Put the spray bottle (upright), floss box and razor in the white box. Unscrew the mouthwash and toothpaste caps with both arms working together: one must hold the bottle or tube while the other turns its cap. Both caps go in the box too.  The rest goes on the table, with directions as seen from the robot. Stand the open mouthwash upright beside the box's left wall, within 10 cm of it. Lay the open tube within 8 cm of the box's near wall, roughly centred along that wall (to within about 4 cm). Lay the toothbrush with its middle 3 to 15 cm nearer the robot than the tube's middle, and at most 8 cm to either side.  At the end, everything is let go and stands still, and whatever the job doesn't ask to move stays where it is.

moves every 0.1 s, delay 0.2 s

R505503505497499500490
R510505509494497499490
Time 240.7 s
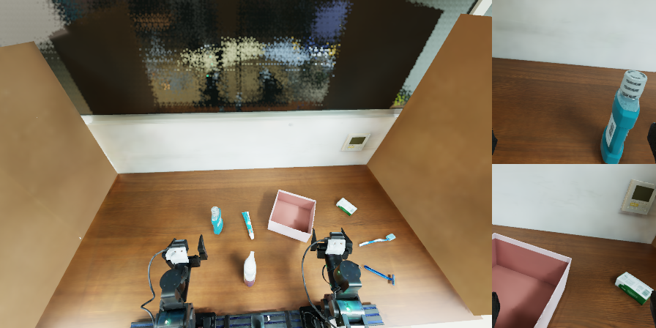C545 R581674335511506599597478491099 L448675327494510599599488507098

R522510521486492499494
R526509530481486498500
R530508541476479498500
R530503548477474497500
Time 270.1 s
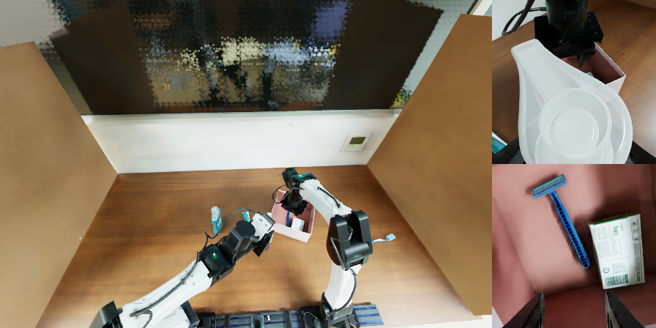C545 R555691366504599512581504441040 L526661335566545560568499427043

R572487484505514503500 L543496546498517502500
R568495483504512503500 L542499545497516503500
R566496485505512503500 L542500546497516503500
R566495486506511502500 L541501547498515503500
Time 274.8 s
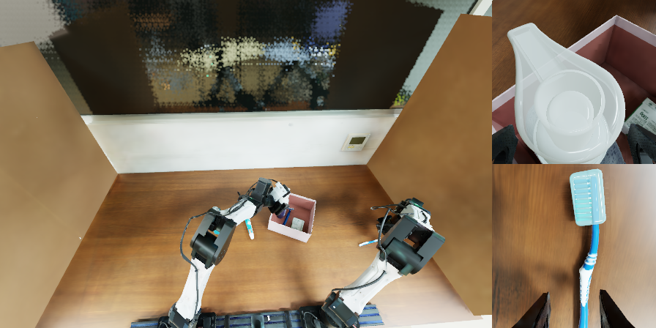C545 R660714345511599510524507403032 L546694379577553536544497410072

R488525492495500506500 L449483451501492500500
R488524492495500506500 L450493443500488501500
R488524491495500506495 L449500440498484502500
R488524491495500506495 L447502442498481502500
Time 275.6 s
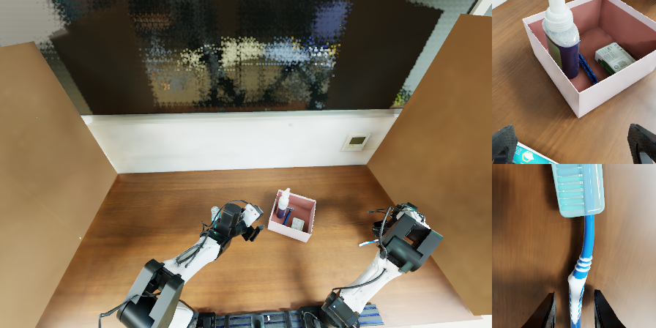C545 R657721343506600505524503403021 L512683344566551555564500423072

R500500500500501500492 L444514458498476502500
R500500500500501500494 L441520474499473501500
R500500500500500500495 L443531499499471501500
R500500500500500500495 L447537516499472501500
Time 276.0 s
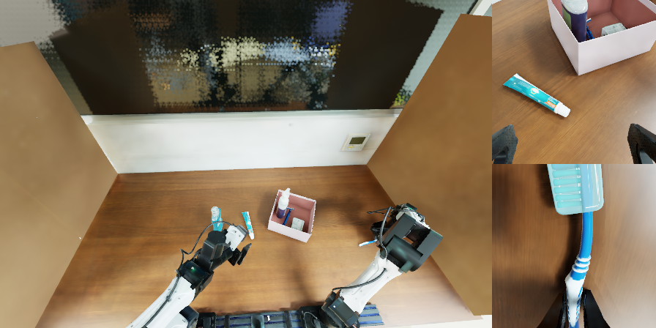C545 R657721343506600505523503403009 L497683326555550567577500437072

R500500500500500500495 L448540527498472501500
R500500500500500500495 L449543526497474502500
R500500500500500500506 L451544524496475502500
L452544522496476501500
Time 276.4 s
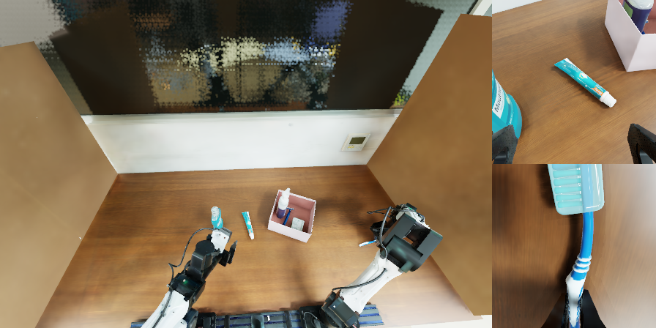C545 R657721343506600505523503403008 L482689334536545582592500460072

R500494500 L461539514495480501500
R500489500 L468534507494484501500
R501475501 L479524500495490501500
R503461503 L486517496496493501500
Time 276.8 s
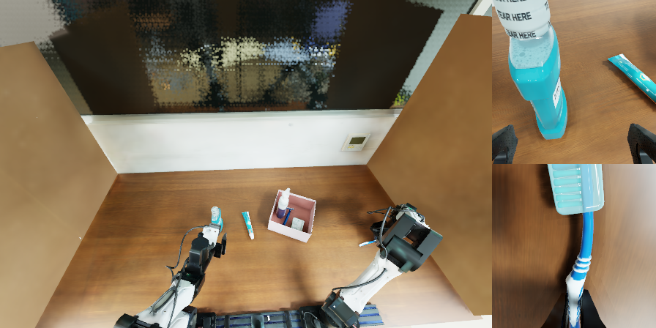C545 R657721343506600505523503403008 L471698343520545587598499478072

R508458507503500497500 L491514493496495501500
R512459510505500495500 L492513494496496501500
R510467508505500495500 L492513494497496502500
R508472507504500495500 L493513494497496502500
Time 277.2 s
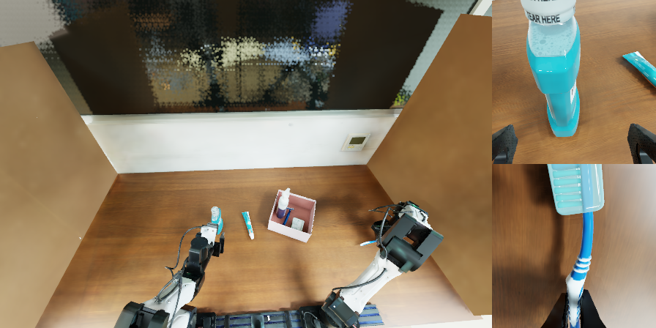C545 R656716341502600501523501403008 L469699343517545588598499481072

R507474507504500495500 L494510495497497501500
R508475507505500495500 L496506497
R508475507505500495500 L498503498
R507475506504500495500 L499502498
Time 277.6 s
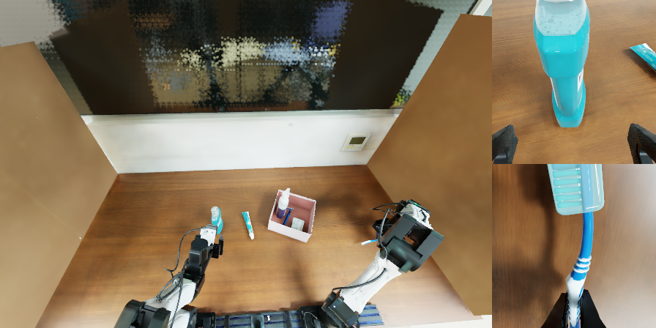C545 R656715342502600501523501403008 L468702342514547587599499484072

R507477506504500495500
R505484504503500496500
R502493501
hold
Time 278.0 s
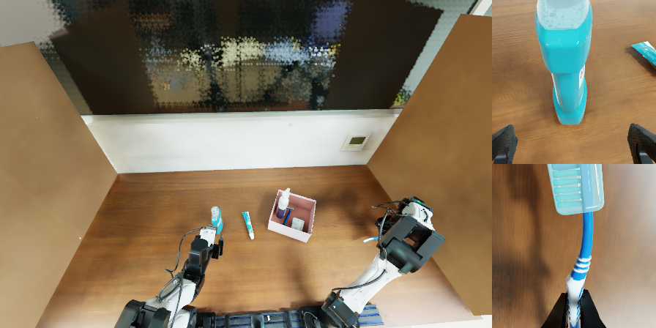C545 R658709343506600505523504403008 L467702342514548587599499485072

R499502499
R500502500
R500502500
R500502500
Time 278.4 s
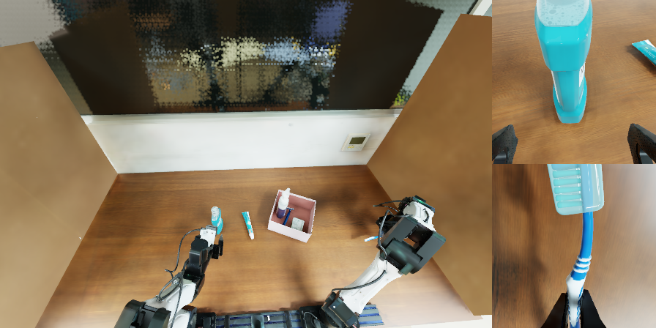C545 R658708343506600505523504403008 L467702341514548587599499485072

R500502500
R500502500
R500502500
R500502500
R500502500
R492500498500495501490 L500503506502500500500
R485499495500490501492 L501506511504499500500
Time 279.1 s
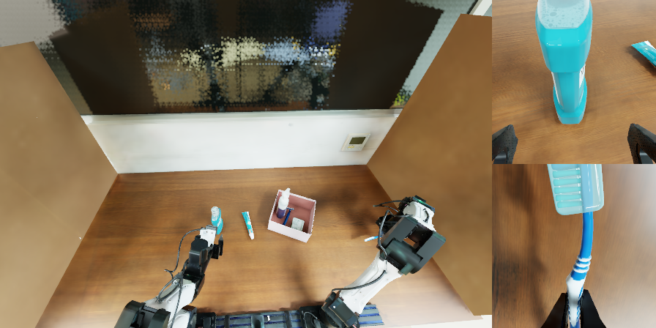C545 R658708343506600505523504403008 L467702341514548587599499485072

R466494488500476500493 L502515520506499499500
R449489483500464500493 L502523525508498500500
R436483482501453499493 L502529526505498501484
R432482483501446499493 L501531526502498501484
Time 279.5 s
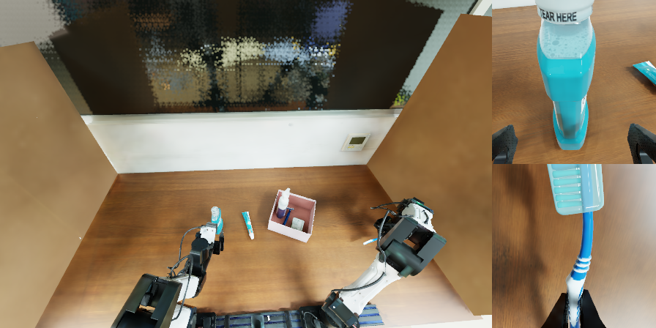C545 R650707339504600505537503407008 L468702349514535593599498486072

R429485481501442500493 L502517527502499501492
R428488479500441501493 L503510526
R426489476499440501493 L502503517
R426490476499440501493 L502500512503500501500
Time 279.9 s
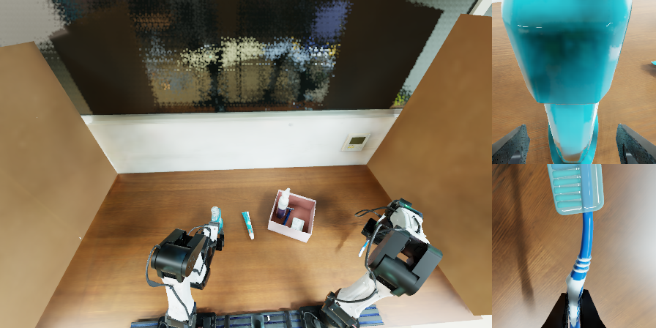C545 R628699333502600509579504439008 L468712355512536592599498488057

R426490476500441501493 L501497508503500501464
R427491475500441501493 L502497507503501501464
R427492475500442501493 L502497507502501501483
R428494475499443501493 L501498507502501501491
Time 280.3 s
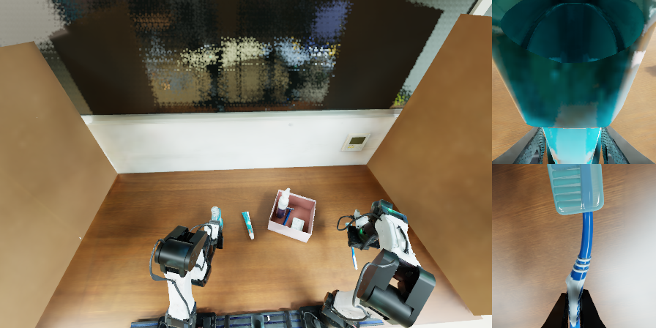C545 R605693325497600508600504495008 L468712356512536593599498488030

R426500476498444502493 L501497507502500501491
R425506476498445502493 L501497505502500501492
R424518479497450502493 L502491504
R425527481497455501493 L502484505
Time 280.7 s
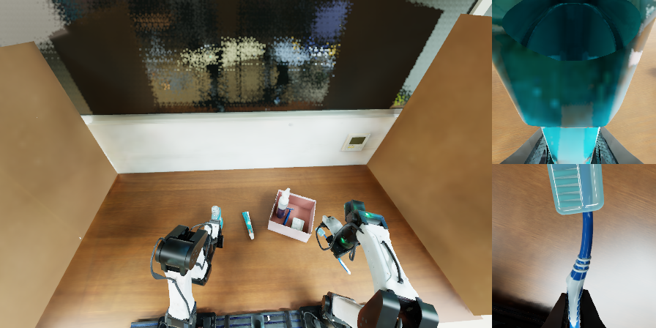C545 R580689319493600506584503554008 L468712357512535593599499488029

R431541486496464501493 L502468508
R437549490496471500493 L502452510503500499490
R448556490493479499493 L502447511507500498490
R457557488493483498493 L502445514511500498490
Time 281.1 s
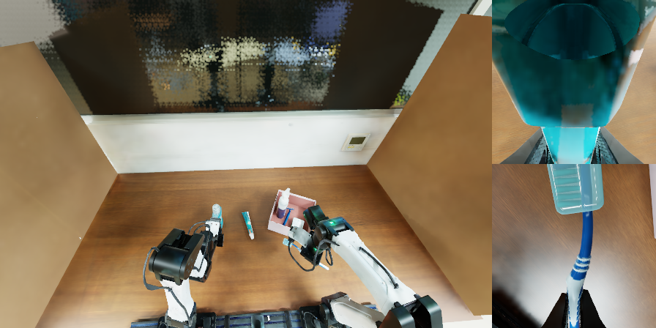C545 R554697317490599505548501588008 L468711357512543590599500487029

R476552487493491498493 L502462511509500498490
R490546485493495497493 L501476507506500498490
R501538485494499497493 L501482506505500498490
R503533486495499498493 L501482506505500498490
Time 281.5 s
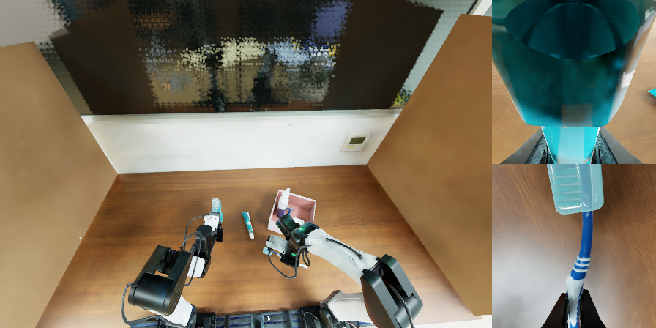C545 R542712317490599501535502594008 L469701359512538592599500487029

R505524487495499498493 L502481506505500498490
R505517487495499498493 L502480506506500498490
R504512487495499498493 L502482506505500498490
R504512488496499498493 L501489504503500499490
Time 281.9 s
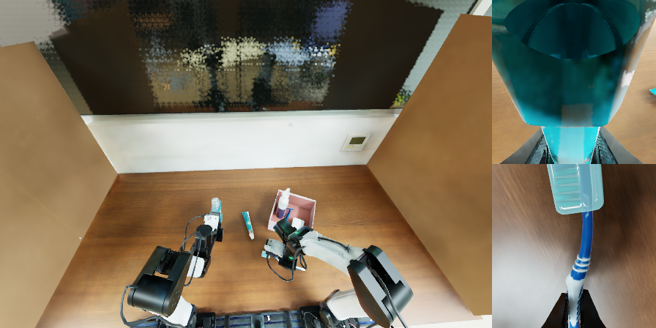C545 R542717317490600500534503594008 L469700360512537592599500487029

R504512488496499498493 L501494501
R504512488496499498493
R503509490496499499493
R501504495
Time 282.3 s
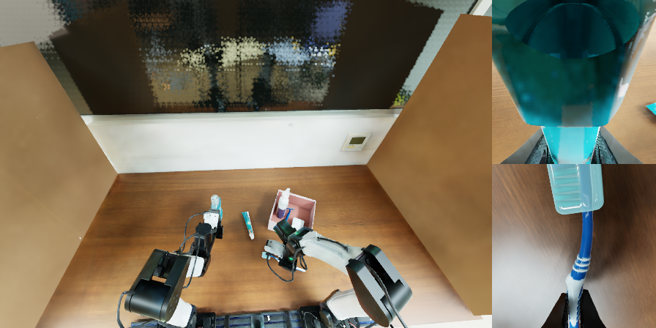C545 R543719315491600499534504594008 L469697361512534593599500487029

R500502497
hold
hold
hold
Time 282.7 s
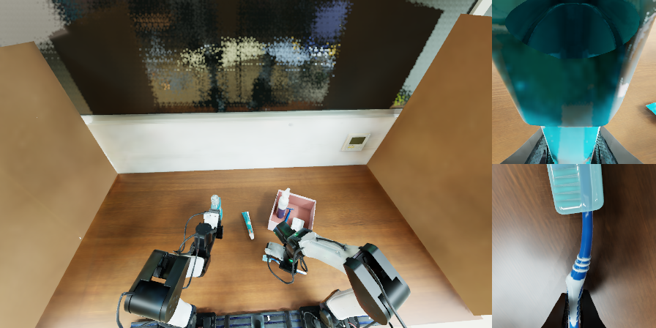C545 R543720314492600497534506594008 L469697361512534593599500487029

hold
hold
R500500501500500500525
R500500501500500500525
R500500501500500500517
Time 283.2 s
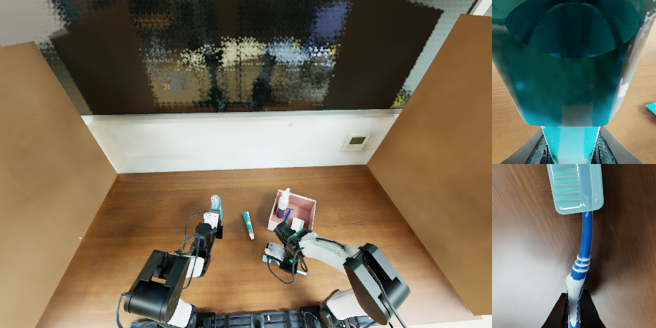C545 R543720314491600496534506594014 L469697361512534593599500487029

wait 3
R500492501 L506501501501501500490
R500484501 L513502503502503501490
R499463503501501500500 L526503507504505503490
R495441510504502502500 L539508510504508505490
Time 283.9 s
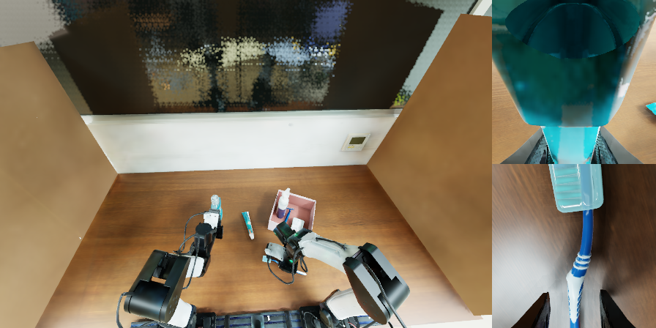C545 R544720312493600493534508594032 L470695361513532594599500487029

R489430525507517506500 L547510512505510507490
R488431533506531507500 L548509513506510509490
R489443535503544508500 L548510513507509510490
R491451536501552508500 L548510513507509510490
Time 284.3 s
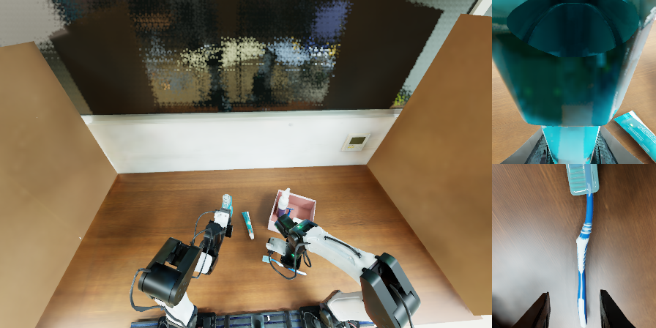C545 R543702315491599494543509590032 L485696365523526594597504475029

R492457534498556508500 L547510513507509510490
R493459533497558508500 L547510513507509510490
R493460533496559509500 L547510512508509510490
R494459533496560509500 L546511511508509509490
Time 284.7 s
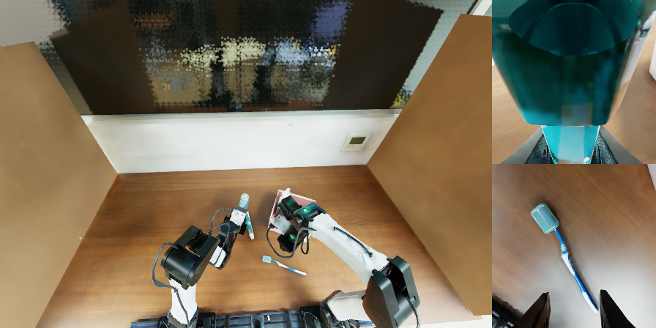C545 R540688326483599501580513558032 L502697370533521592592514464029

R494460534496560509500 L536511508506507508490
R493461535496560508500 L526511506504505507490
R492463537496561508526 L514509504503503505490
R492464539496561508526 L507509502501502504490
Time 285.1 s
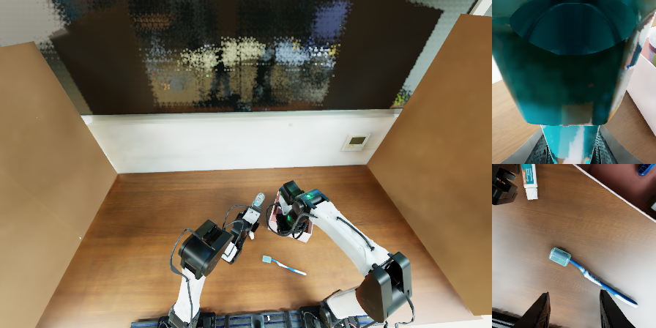C545 R536677337478597509598521507032 L515698373540516590588522457029

R489468542496562508513 L503509500500501503490
R485471545496562507500 L503509500
R480477549496560506500 L503509500
R475482550497557506500 L503509500
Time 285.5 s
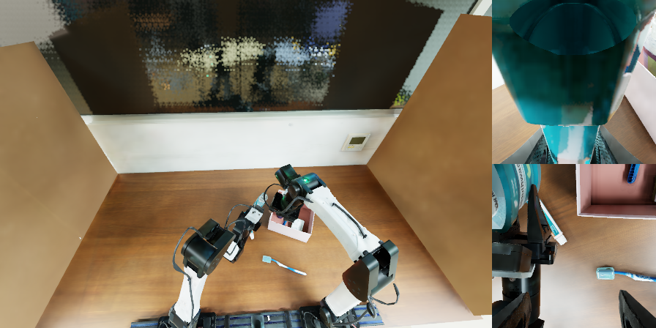C545 R531667351478596517583527451057 L516698373541516590587524457029

R480488541499546504500 L503508499
R487491530500537503500 L502505499
R497491516501524501500 L502501500
R501491508502515500500
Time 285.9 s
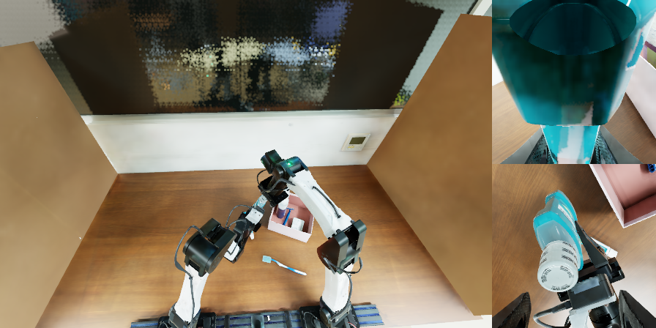C545 R522665364483596521551527419057 L516700373541517590586525456029

R503492503502509499500
R503494503502506498500
R503494502502504498500
R503495502502503498500
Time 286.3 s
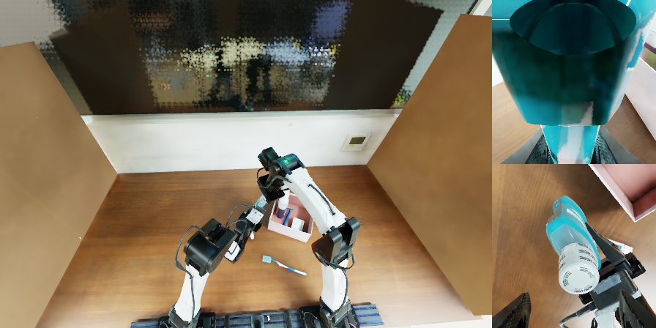C545 R522664366483596523542528414057 L517700374541517590586525456029

R502496502502502498500
R502498501
hold
hold
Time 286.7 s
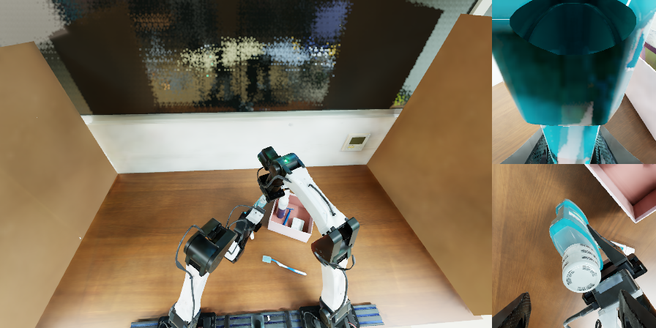C545 R523662366486596525540529413057 L517700374541517590586525456029

hold
hold
hold
R498506499501500500494
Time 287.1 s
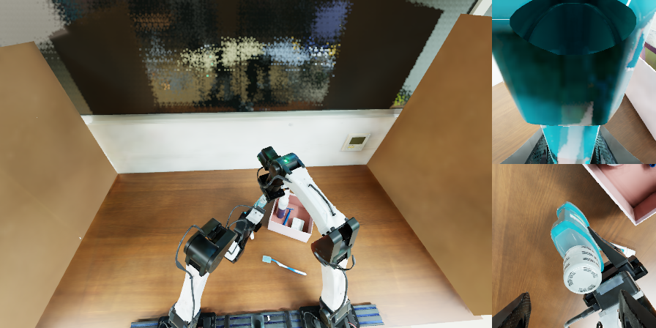C545 R523662366486596525540529413057 L517700374541517590586525456029

R496513499502500500494
R495522498
R497522497503500501500
R499514498504501502500
R502508498503501501500
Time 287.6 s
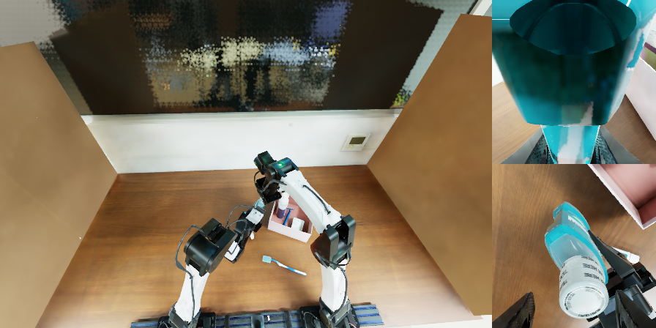C545 R520672368487596526541529413052 L517700374541517590586525456029

R502499498503501501494
R502494497503500501494
R502491497
R502490497
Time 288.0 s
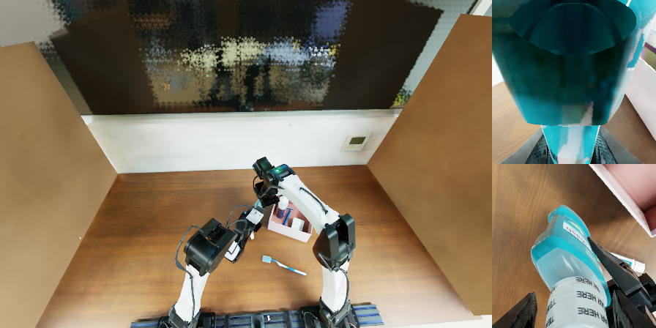C545 R520676368487596526540529413047 L517700374541517590586525456029

R502490497
R502490497
R502491497502500501491
R501495498501500501491
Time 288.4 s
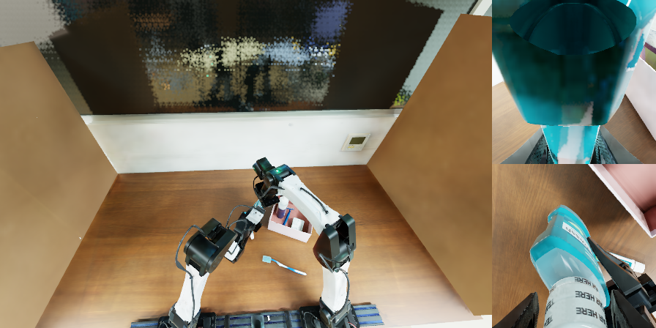C545 R520675368487595527540530414047 L517700374541517590586525456029

hold
R500502499
hold
hold
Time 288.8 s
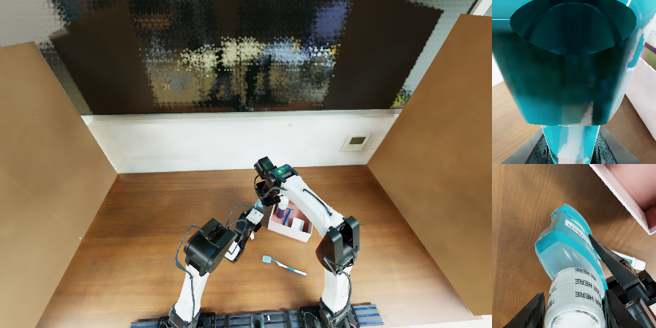C545 R521674367486595529540532414039 L517700374541517590586525456029

R500500500500500500477
R500500500500500500477
R500500500500500500485
R500500500500500500485
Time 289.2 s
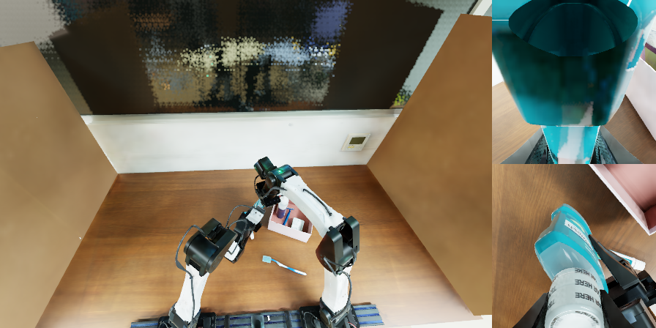C545 R521674367486595529540532414031 L517700374541517590586525456029

R500500500500500500485
R500500500503481494490
R500500500505462488490
R500500500508446482490
R500500500509438480490
R500500500510434478490
